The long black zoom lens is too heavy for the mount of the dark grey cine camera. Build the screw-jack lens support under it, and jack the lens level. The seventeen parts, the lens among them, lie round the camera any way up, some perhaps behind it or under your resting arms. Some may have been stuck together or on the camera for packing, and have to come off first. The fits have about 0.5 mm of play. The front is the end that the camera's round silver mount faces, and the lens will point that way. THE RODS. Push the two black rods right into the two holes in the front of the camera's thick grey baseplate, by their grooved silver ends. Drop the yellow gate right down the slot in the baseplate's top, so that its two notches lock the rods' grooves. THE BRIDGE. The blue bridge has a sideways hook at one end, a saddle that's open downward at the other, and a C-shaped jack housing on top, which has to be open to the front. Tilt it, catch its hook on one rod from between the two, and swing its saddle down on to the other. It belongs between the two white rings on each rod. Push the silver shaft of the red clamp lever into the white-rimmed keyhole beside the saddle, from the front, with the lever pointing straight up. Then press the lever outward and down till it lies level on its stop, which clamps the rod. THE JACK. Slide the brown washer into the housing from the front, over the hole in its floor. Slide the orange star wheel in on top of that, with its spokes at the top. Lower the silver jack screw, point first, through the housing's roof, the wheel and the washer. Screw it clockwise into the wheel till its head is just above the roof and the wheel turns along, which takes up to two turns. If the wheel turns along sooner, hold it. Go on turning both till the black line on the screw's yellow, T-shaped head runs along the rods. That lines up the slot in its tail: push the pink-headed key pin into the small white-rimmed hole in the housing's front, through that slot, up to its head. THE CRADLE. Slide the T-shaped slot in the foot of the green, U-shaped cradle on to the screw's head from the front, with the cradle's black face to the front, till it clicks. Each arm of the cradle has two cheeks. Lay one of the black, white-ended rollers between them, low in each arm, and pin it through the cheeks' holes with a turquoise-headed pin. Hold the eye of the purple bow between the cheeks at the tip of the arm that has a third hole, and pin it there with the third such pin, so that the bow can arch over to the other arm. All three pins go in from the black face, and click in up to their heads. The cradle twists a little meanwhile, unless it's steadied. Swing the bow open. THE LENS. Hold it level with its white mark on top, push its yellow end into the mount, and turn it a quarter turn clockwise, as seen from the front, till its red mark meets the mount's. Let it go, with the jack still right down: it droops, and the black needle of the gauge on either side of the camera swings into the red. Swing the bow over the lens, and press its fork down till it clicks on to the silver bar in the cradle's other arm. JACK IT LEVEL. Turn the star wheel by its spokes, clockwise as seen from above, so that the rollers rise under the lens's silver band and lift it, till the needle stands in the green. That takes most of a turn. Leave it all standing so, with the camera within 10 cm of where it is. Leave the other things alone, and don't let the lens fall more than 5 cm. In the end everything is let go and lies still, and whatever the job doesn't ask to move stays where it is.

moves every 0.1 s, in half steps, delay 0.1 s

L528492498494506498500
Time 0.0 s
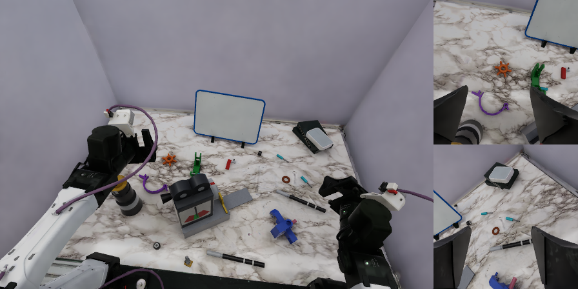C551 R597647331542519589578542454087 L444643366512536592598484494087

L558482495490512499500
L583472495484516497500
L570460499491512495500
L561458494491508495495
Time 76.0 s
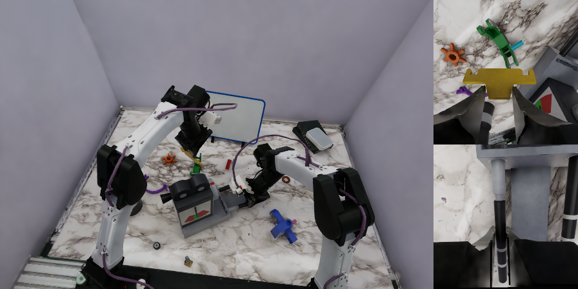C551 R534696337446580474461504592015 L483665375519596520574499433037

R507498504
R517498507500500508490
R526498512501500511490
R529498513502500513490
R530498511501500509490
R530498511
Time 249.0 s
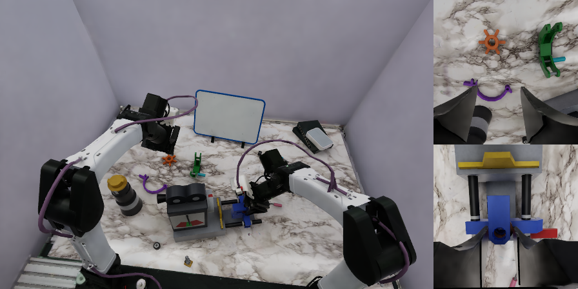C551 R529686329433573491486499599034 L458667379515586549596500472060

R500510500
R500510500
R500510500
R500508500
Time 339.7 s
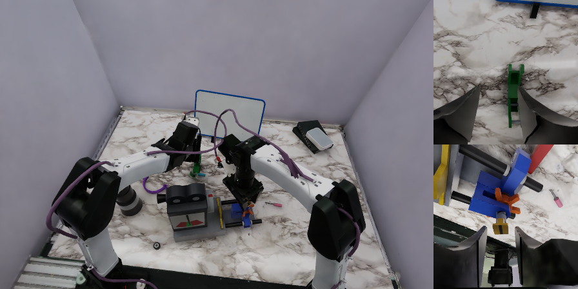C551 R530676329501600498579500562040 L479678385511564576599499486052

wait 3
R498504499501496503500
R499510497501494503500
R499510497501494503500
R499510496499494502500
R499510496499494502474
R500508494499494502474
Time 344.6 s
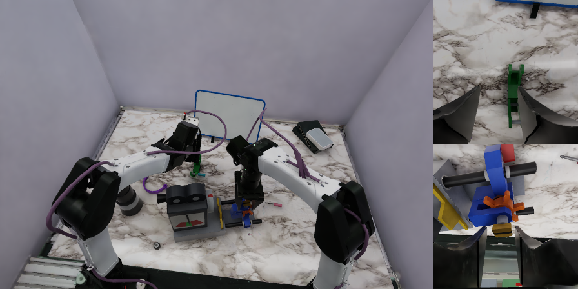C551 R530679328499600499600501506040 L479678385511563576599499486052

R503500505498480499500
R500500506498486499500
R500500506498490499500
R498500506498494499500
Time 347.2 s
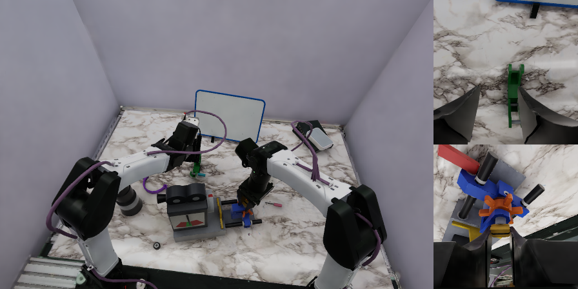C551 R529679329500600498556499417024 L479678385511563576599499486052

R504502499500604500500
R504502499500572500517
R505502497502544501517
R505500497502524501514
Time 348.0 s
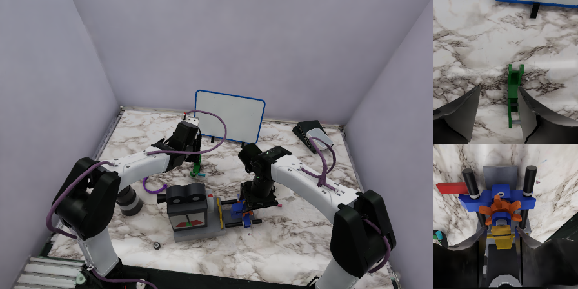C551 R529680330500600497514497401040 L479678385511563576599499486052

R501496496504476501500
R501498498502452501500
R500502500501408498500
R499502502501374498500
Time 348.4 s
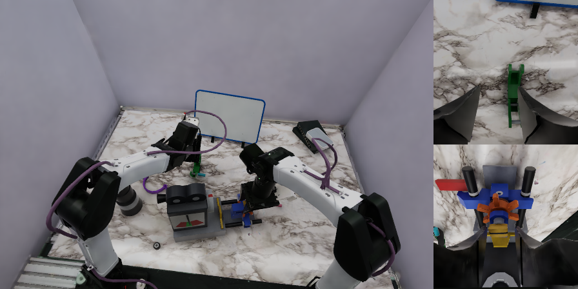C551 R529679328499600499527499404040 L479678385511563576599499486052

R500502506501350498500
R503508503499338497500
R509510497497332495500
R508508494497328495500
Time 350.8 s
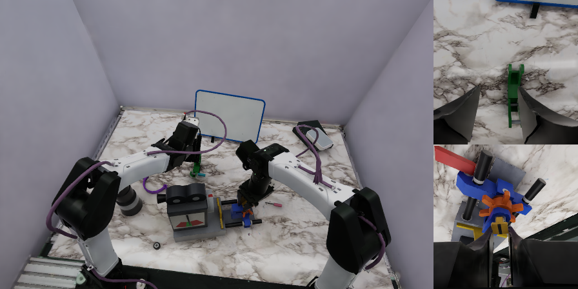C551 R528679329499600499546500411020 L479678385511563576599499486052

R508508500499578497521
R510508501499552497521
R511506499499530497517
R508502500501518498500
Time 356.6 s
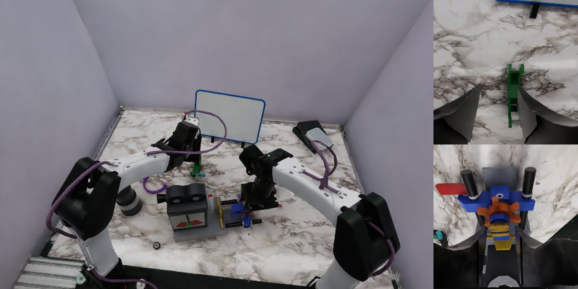C551 R529681329499600499519499402040 L479678385511563576599499486052

R501502503500376500500
R500500508500352500500
R502506507499338497500
R506508500497332495500
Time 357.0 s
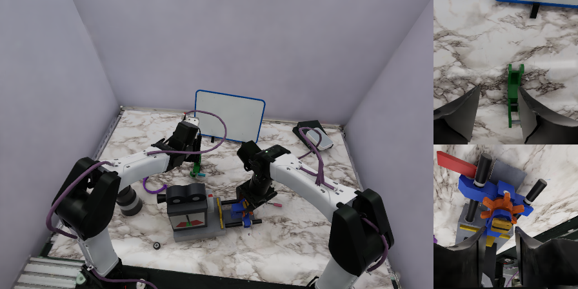C551 R528680329498600501569502427040 L479678385511563576599499486052

R510508495497328495500
R508506494497346495500
R509506497497366495500
R510506501495410494500
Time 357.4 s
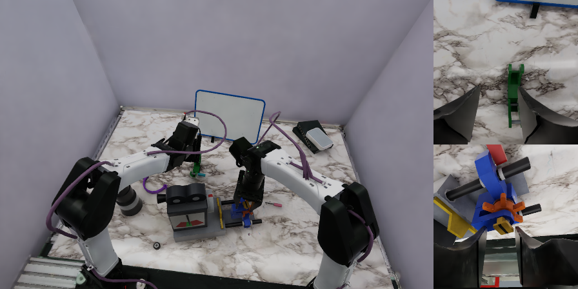C551 R529680328498600501600502490040 L479678385511563576599499486052

R510508503495444494500
R507508504495468496500
R505508506495482496500
R503508505497488497500
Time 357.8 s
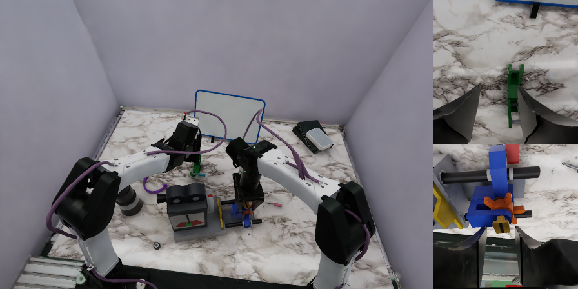C551 R530680328499600500599501511040 L479678385511563576599499486052

R502508507497492497500
R500506506497494497500
R500504506
hold
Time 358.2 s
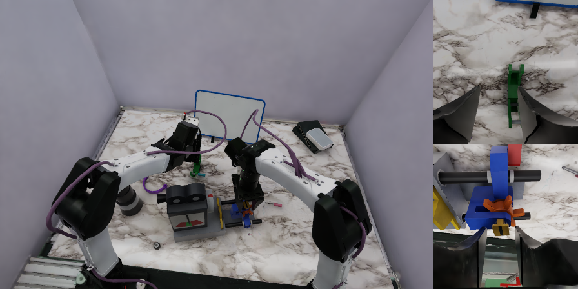C551 R530681328500600498599500515040 L479678385511563576599499486052

hold
hold
hold
hold
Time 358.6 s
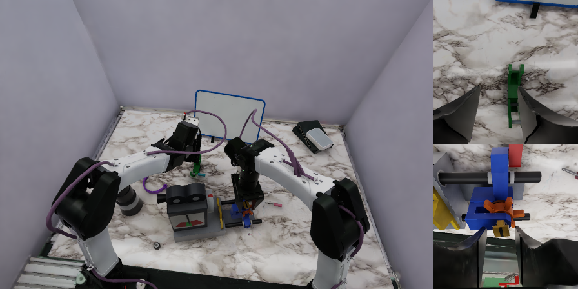C551 R530681328500600498599500516040 L479678385511563576599499486052

R502498501502502501473
R502498501502502501473
R502498501502502501481
R500498500502502501494
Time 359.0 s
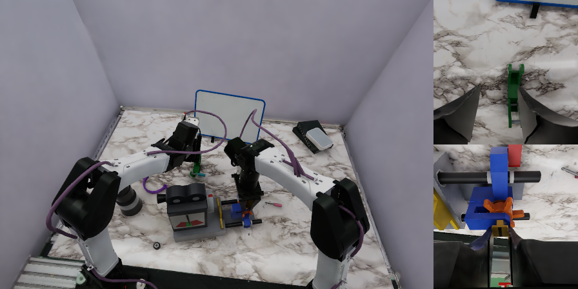C551 R530681328500600498599500516020 L479678385511563576599499486052

R500500500502502501494
R500500500502500501494
R500498500500518500504
R500498500500534500500
R501498498500564500500
R499498497499586502500
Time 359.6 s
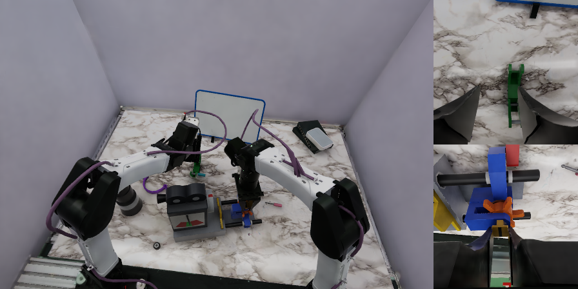C551 R530681328501600498600499506020 L479678385511563576599499486052

R499500496499604502500
R499500496499612502500
R499500497499614502500
R498500499500616500500
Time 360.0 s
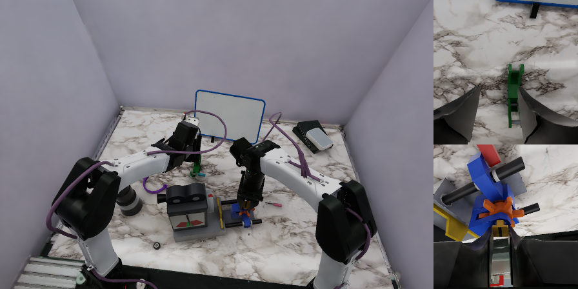C551 R529681328500600499591499459020 L479678385511563576599499486052

R498498499500618500500
R501498498500618500500
R501500498500618500500
R501498498497618501500
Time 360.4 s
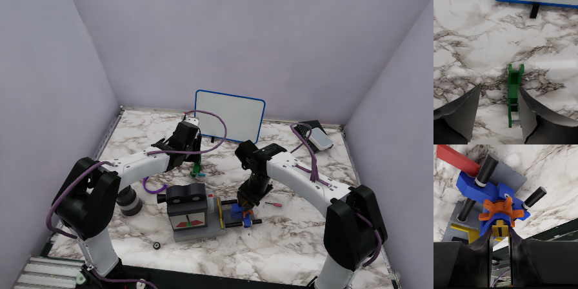C551 R529681329500600499558500418020 L479678385511563576599499486052

R501498498497606501500
R503500497497592501500
R503500497498562499521
R505500497498538499521
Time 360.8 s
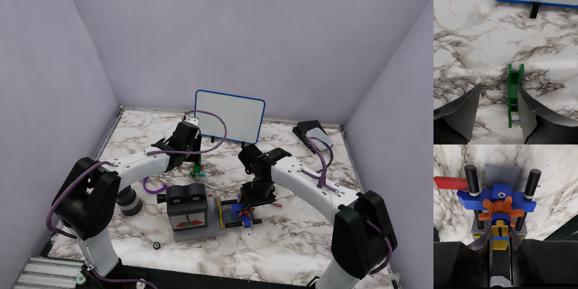C551 R529681330499600499516499401022 L479678385511563576599499486052

R505500497498520499517
R504500493498510499500
R504500493499506497500
R505500491
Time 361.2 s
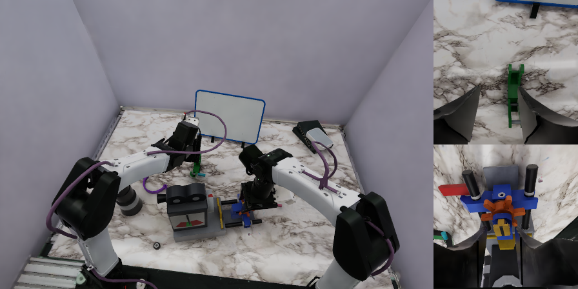C551 R529681330499600499508499400040 L479678385511563576599499486052

R505502491
R505500491
R504500493
R502500494
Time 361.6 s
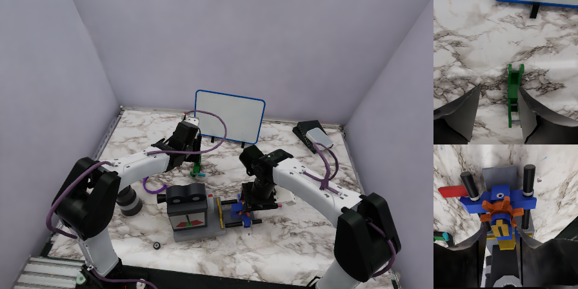C551 R529681330499600499507499400040 L479678385511563576599499486052

R501502496
R501502496
hold
hold
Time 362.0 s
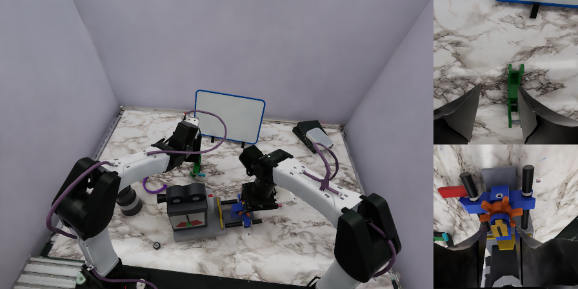C551 R529681329500600499507499400040 L479678385511563576599499486052

hold
hold
R500476500499496502500
R502450501499494502500
R505436504498484506500
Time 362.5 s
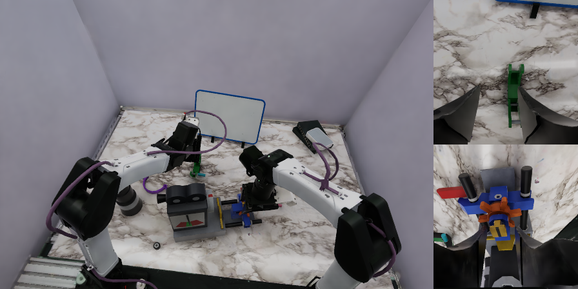C551 R530680328501600497507497400040 L479678385511563576599499486052

R507426511499476510500
R514440509498462514500
R520454504495454517500
R520466504496446520500
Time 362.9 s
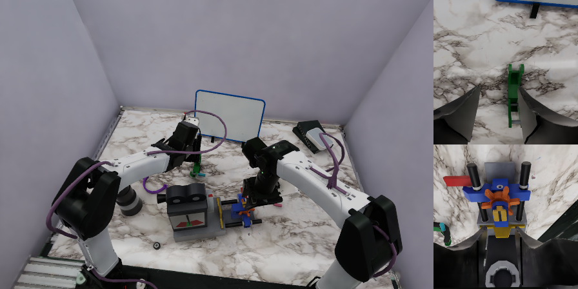C551 R532672329499600497520497402040 L479678385511563576599499486052

R515472505497442524500
R512478508500438525500
R512484510502438528500
R511490512502438528500
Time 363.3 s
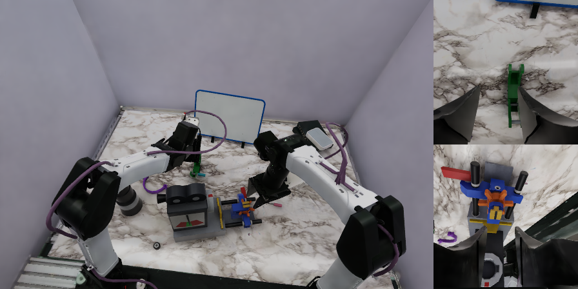C551 R536669329492599494544498410040 L479678385511563576599499486052

R510496514504438528500
R510504516506438529500
R511510518507438530500
R510514520509438530500
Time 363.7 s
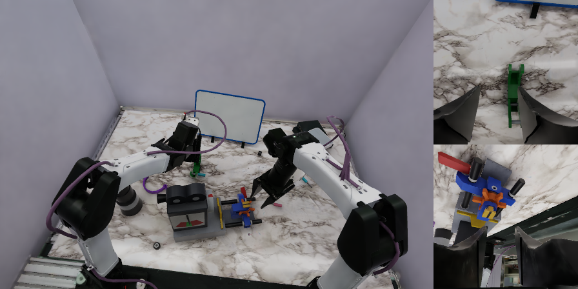C551 R540669329484598491566504425040 L479678385511563576599499486052

R509518524511438531500
R509520524516440530500
R509522524518440531500
R511522524520442531500
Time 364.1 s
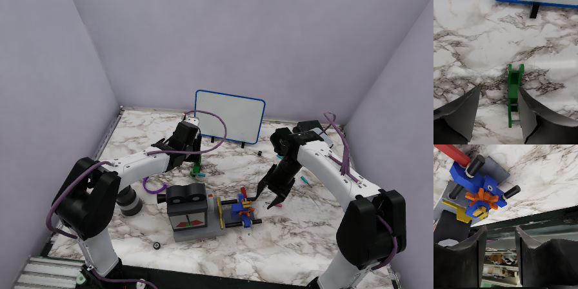C551 R543670329477597489582513445040 L479678385511563576599499486052

R511526524519442533500
R513528525521442534500
R513530525523444532500
R512528523525444533500
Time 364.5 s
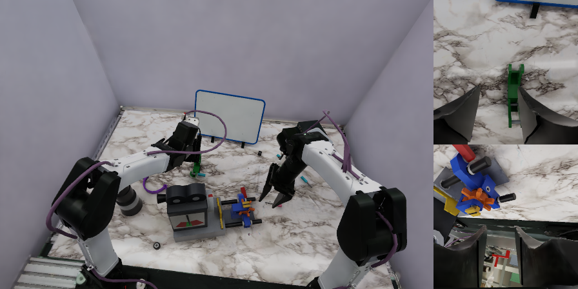C551 R547673330470595489591526468040 L479678385511563576599499486052

R511528524527444534500
R511526526530446532500
R513528527532446533500
R513528527533448534500
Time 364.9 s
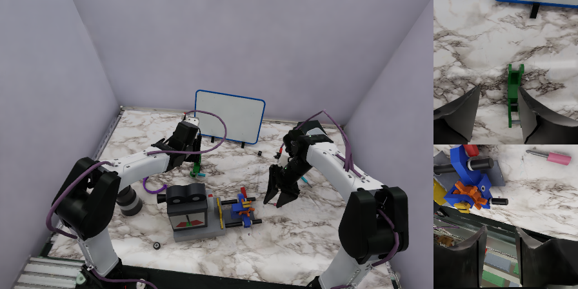C551 R551675330462592490593537493040 L479678385511563576599499486052

R512526529535448534500
R512526529538448533500
R509524530540448533500
R509524530540450532500
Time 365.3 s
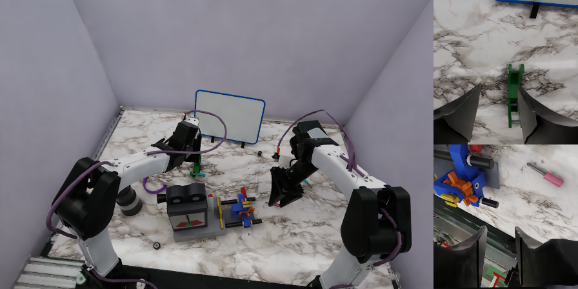C551 R555678331455589492587546519040 L479678385511563576599499486052

R509522530542450532500
R511520531545452531500
R511520531547452531500
R511518533549454530500
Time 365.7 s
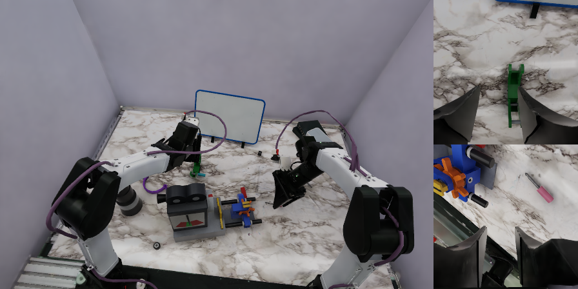C551 R558681331449586494576549543040 L479678385511563576599499486052

R508514534553456531500
R508512534556456530500
R508508534557456531500
R510504537561458527500
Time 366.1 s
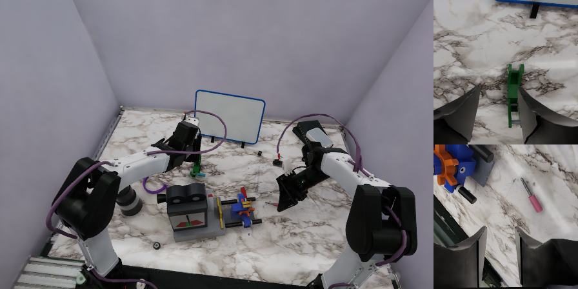C551 R562686331442581496561547564040 L479678385511563576599499486052

R509500538562458528500
R510500537563460526500
R509498538565460527500
R502494534552470522500
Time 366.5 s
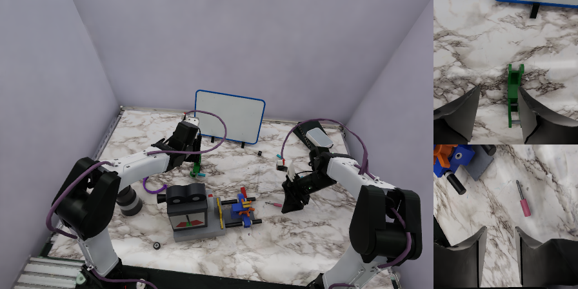C551 R565688333436577501545535582040 L479678385511563576599499486052

R499492535552474521500
R499490535550476520500
R501492532548478519500
R504492533548478519500
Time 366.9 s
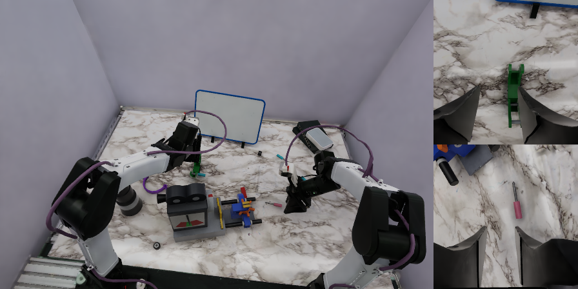C551 R567690334433574506533523591040 L479678385511563576599499486052

R502492532549478517500
R502492534551478518500
R499488531541484517500
R494484532533490516500
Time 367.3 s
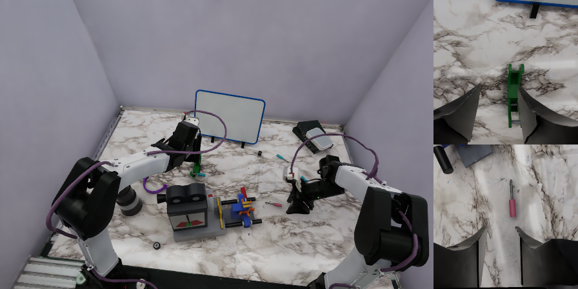C551 R569692335430571509523510597040 L479678385511563576599499486052

R491482529525494514500
R490482526521498515500
R490482524517500514500
R490482524517500514500
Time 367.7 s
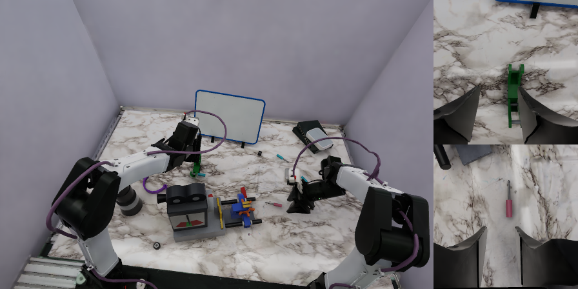C551 R569691336429570511520506598040 L479678385511563576599499486052

R492484520515500513500
R493486517511500512500
R493490508506500508500
R494494505
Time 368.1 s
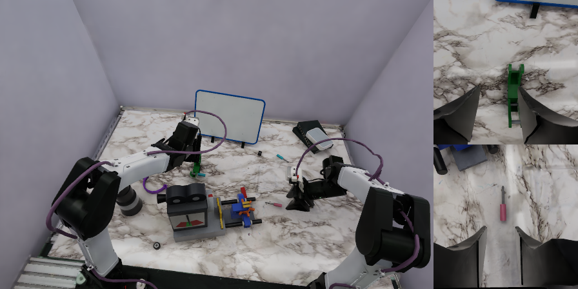C551 R569690338426565515520501598040 L479678385511563576599499486052

hold
hold
hold
hold
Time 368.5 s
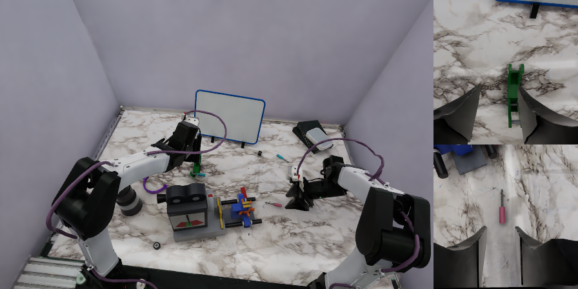C551 R568689338425564515520501598040 L479678385511563576599499486052

R494520500
R487536500499502497500
R487540500
R484546499
R485542502
R487542502
